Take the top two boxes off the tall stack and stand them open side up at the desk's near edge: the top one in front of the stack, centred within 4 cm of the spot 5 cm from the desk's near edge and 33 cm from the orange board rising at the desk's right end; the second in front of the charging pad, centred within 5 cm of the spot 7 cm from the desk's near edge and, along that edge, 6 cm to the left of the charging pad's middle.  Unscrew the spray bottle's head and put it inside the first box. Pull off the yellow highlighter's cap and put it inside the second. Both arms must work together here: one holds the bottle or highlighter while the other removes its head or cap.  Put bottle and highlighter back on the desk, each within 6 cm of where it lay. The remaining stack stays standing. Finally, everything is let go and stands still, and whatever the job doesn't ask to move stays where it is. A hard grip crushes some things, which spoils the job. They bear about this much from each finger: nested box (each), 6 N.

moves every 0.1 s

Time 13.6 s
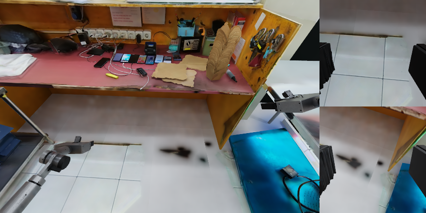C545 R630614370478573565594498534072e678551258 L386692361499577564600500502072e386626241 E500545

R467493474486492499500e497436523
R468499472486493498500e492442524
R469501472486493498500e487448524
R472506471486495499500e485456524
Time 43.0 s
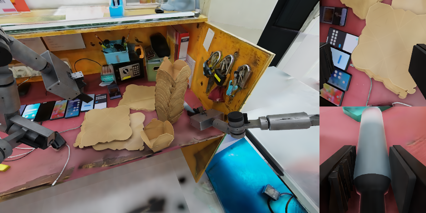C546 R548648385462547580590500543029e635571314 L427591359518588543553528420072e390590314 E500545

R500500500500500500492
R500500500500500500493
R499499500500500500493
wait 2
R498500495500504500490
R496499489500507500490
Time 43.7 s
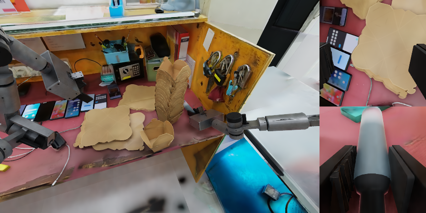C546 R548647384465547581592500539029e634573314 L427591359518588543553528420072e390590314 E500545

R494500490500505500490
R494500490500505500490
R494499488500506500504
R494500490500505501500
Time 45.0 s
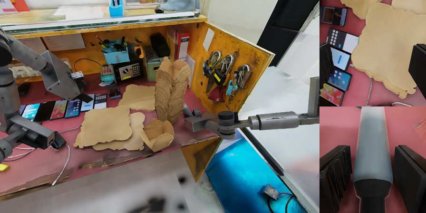C546 R545649380475558578595500530040e627572317 L427591359518588543553528420072e390590314 E500545

R497498510488500496500
R497499509487501496500
R497498509488501497500
R498498506494500499481
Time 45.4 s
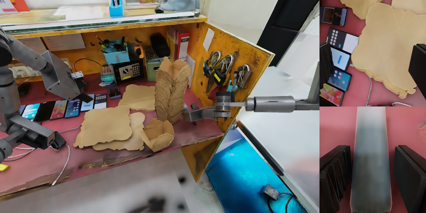C546 R544649384479572567595500530035e624564321 L427591359518588543553528420072e390590314 E500545

R499498502499500500481
R500499500500500500493
R500499500500500500493
R500500500500500500493
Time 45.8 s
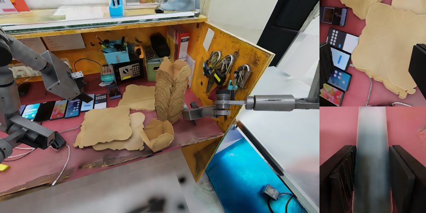C546 R544648384479572566595501530029e624563321 L427591359518588543553528420072e390590314 E500545

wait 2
R506487483
R511473465
R509462470497505502490
R507455480494510504490
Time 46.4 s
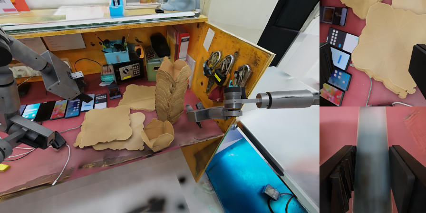C546 R548637372481574564597503525029e629556320 L427591359518588543553528420072e390590314 E500545

R503451485494512506490
R502451488493513507490
R499457489492513507504
R497464489493514506500
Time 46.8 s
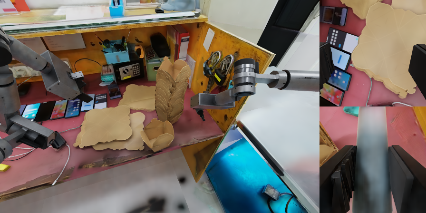C546 R549618366487580558599514503028e629547321 L427591359518588543553528420072e390590314 E500545

R494474487492514506500
R490480487492513507500
R489485487492514506500e485489504
R489488487492514506500e483490504
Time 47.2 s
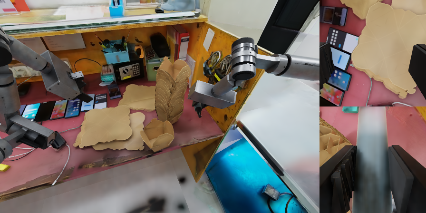C546 R545610360491586550595522479028e623542323 L427591359518588543553528420072e390590314 E500545

R489488487492513506500
R489489487492514506500
R488489487492514507500
R488489487492513507500
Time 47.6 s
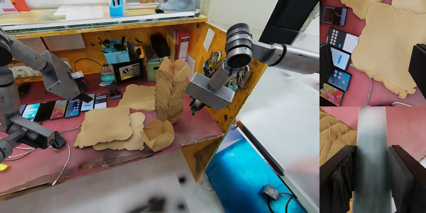C546 R541605354492591540585527456028e617541324 L427591359518588543553528420072e390590314 E500545

R489489487492514506500
R489490486492514506500
R488489486492513506500
R489489487492514506500
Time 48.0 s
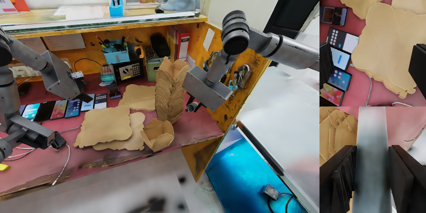C546 R536600348491595530571527435028e612540325 L427591359518588543553528420072e390590314 E500545

R489489487492514506500
R489489487492514506500
R489489487492514507500
R489489486492514507500
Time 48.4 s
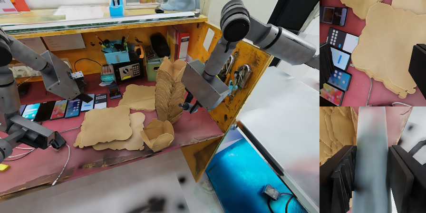C546 R531596342487597520551524418028e609540325 L427591359518588543553528420072e390590314 E500545

R494494493496508503500
R499499499
hold
hold
L507499500501503500500e504501500
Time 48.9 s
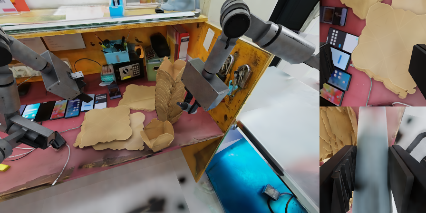C546 R530595341487597518547522415028e608540325 L428592358518588543552529419072e391590314 E500545

L527498499503511502500e516500502
R500500500500500500490 L553496497506520504500e530499503
L574492493510527506500e543497503
R500500500500500500504 L590487484513534507500e553495501
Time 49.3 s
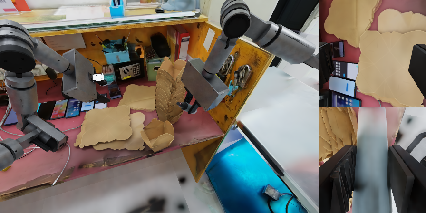C546 R530595341487597518547522415028e608540325 L453589356527585546520542411072e405589315 E500545

L600483474515538508500e560492497
R500500500500500500490 L601479465518538509500e561489493
L598476456520537509500e559487489
R500500500500499500504 L588477450520534508500e553487486
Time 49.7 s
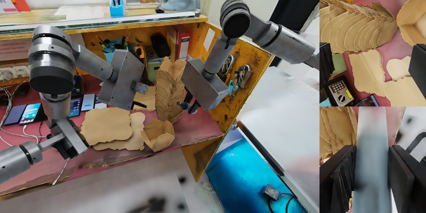C546 R530595341487597518548522415028e608540325 L496580340544576548465564431072e429585312 E500545

L572478451518529506500e544489485
R500500500500500500490 L553483459515522504500e533491486
L530490475509513502500e518495492
R500499500500500500504 L510497490503505501500e507498497
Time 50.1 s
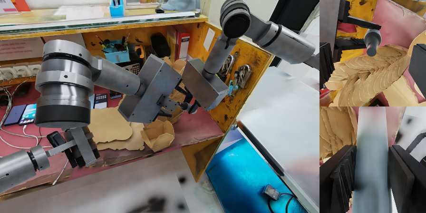C546 R530595341487597518548522415028e608540325 L515574326554570548446572456072e442581307 E500545

L501499498
R500500500500500500490
hold
R500500500500500500504
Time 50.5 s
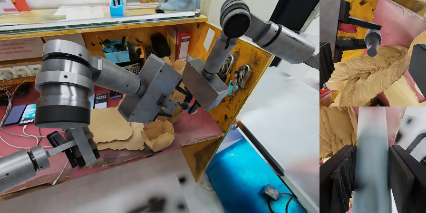C546 R530595341487597518548522415028e608540325 L515574326554570548446572457072e442581307 E500545

R500500500500500500490 L503505504500500500464
R500500500500500500493 L506509507500500500464
R500500500500500500494 L506510507500500500489e486495510
R500500500500500500493 L506510507e483492514
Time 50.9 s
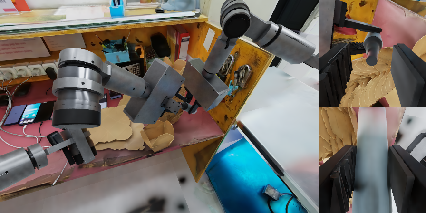C546 R530595341487597518548522415029e608540325 L518577328554569547446572457037e438581309 E500545

L503509508
L504508506
L506509506e491493508
L507509506e489490510
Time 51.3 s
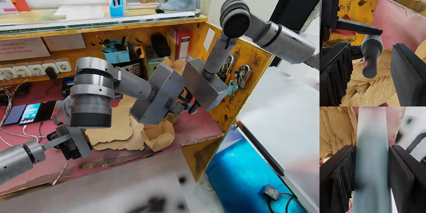C546 R530595341487597518548522415029e608540325 L520581330554569547446572457036e434580311 E500545

L504508507
L504507505
L504506504
L502503502500500501471e495492506
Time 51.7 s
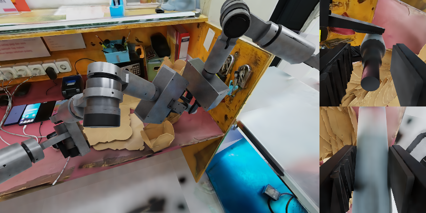C546 R530595341487597518548522415029e608540325 L522583332554569548445572457028e433580313 E500545

L500500500500500501471e495491506
L499499501500499500489
L500500500500500500489
L500500500500500500489
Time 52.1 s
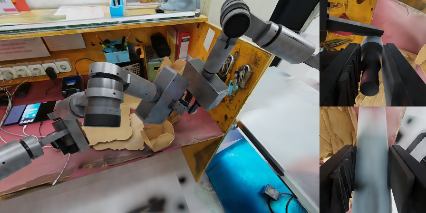C546 R530595341486597518548523415029e608540325 L522583332554570547445571457019e432578313 E500545

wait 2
L500499500487483488490
L500499500475467477490
L501500498472464474490e510513489
L501501497472464474490e507509491
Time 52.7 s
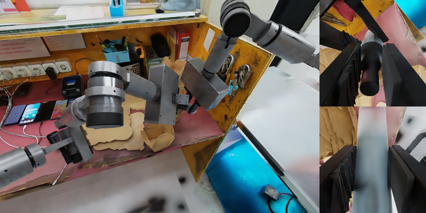C546 R530594341486597518548523415028e608540325 L522583333554569548499557418019e436583309 E500545

L499500499473465475490
L500500499472464475490
L501501498471464475490e512509486
L501500498472464474490e508507489
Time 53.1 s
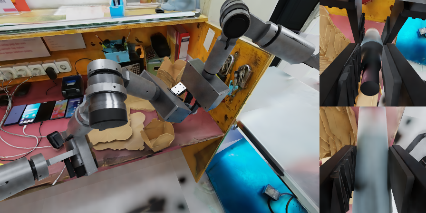C546 R530595340487598518549522415028e608540325 L522582333554569548562506422019e441588303 E500545

L499500500473464475490
L500500498472464475490
L500500498472464474490e499498502
L500500499473464475490e497498504
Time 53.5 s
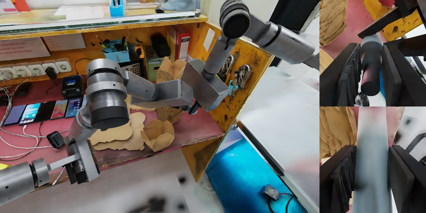C546 R531595340487598518549522415028e608540325 L521583333553569548584451477019e443590300 E500545

L500500500472464475490
L500499499472464475490
L500500499472464475490e498498503
L500499499473464474490e496499504
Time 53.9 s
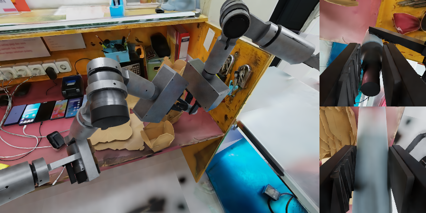C546 R531595340487598518549522415028e608540325 L521583333553570548551429549019e443589300 E500545

L497496497486481486490
L496494495498498498490
L493489493
L489485490e493482517
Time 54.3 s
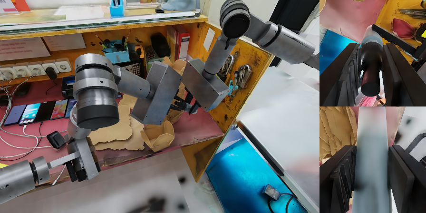C546 R531595340487598518548522415028e608540325 L519579329554570547541429558019e443588301 E500545

L494490494e492485516
L498497500
hold
hold
R501503503501499500490e501501500
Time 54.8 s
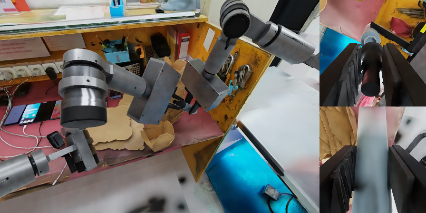C546 R531595341487597518548522415028e609540325 L517577329554569548540429558019e441585305 E500545

R503512512504496499490e503504500
R506523523508493496504e506508500
R510533532512489494500e508512500
R515539537515484492490e512515499
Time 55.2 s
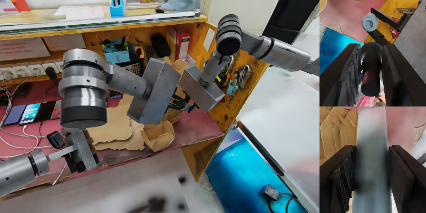C546 R533606353489594531562531428028e611544325 L517577329554569548540429558019e441585305 E500545

R519543540517481489490e514517498
R521544538518478486504e514518497
R522544534518474484500e516518496
R520542527517472483490e517517495
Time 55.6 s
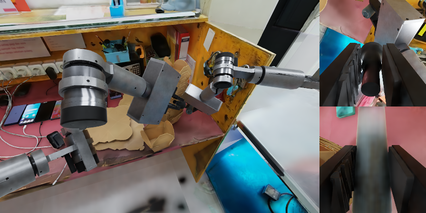C546 R541624369492584554589530466028e618551324 L517577329554569548540429558019e441585305 E500545

R518539521516471483490e516517495
R516535512513472483504e515514495
R513531506512475484500e513512495
R509526500509478486500e510511496
